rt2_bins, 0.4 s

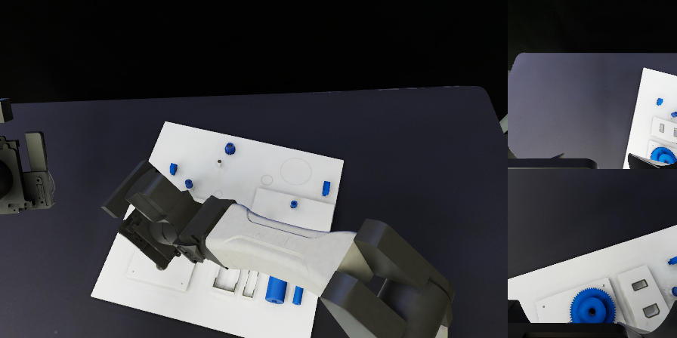R 307 134 53, 41 49 -77, 78 -63 1, 52. L 337 312 219, 71 1 -70, 0 -100 -2, 73. Camera 2 10 820, 49 -5 -87, -9 -100 0

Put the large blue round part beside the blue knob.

0 128 128 128 128 128 128 76 128 128 128 128 128 128 3
